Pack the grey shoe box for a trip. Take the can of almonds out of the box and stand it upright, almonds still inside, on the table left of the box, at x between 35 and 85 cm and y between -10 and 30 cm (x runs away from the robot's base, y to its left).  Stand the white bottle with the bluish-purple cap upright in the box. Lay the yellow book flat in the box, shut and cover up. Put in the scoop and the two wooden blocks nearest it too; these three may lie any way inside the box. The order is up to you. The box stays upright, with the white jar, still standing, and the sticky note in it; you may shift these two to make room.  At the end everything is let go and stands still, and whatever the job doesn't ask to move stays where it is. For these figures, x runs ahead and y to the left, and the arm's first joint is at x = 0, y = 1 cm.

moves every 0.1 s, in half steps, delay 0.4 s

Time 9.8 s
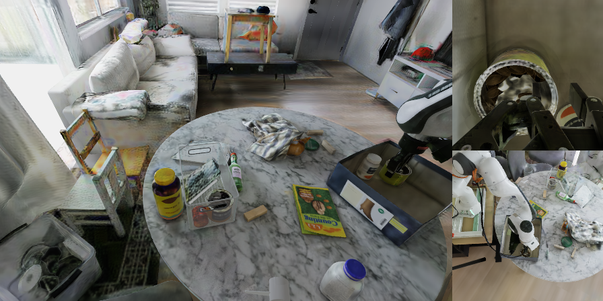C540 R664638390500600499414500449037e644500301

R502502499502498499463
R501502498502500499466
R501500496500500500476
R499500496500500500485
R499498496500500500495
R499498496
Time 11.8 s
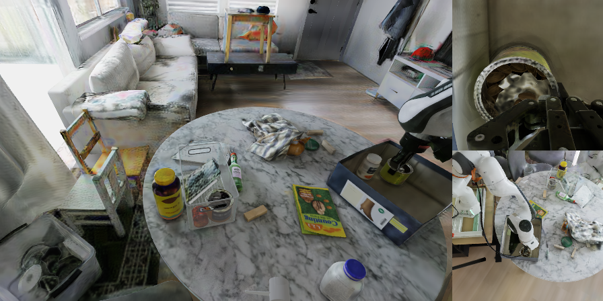C540 R664636391500600501414501448004e644498299

R502480491
R502488493495502497496
R503490495495502497496
R505488496
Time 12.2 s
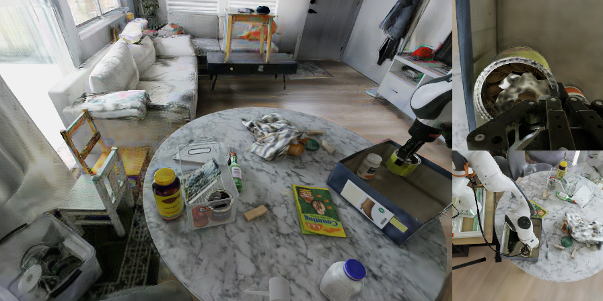C540 R665625392499600502415500448004e646494294

R504488499
R503488503
R501490504
R499496504
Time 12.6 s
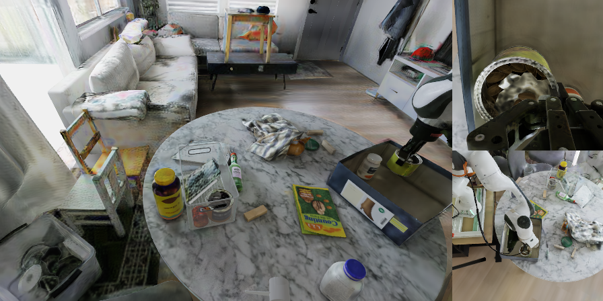C540 R665625390499600501415500448004e646493293

R501500504
hold
hold
hold
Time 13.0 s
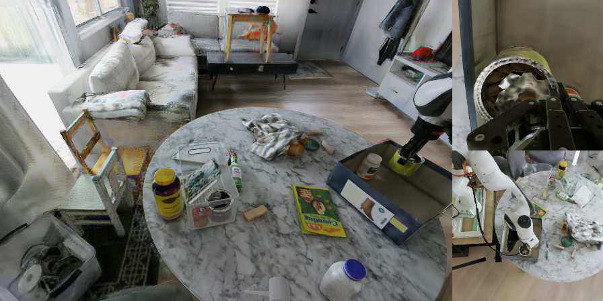C540 R665623390500600500414500449004e646493292

hold
hold
hold
hold
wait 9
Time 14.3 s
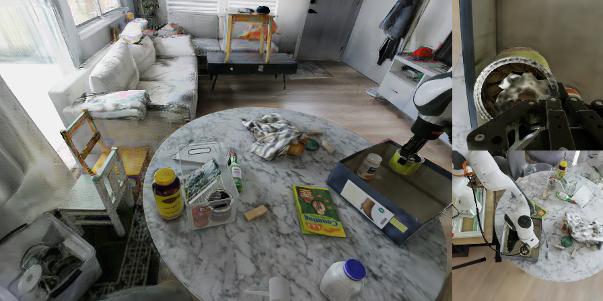C540 R665623390500600500414500449004e646493292

R491476498
R483454499
R467414495
R453378489
R434360482
R420358478
R413386474
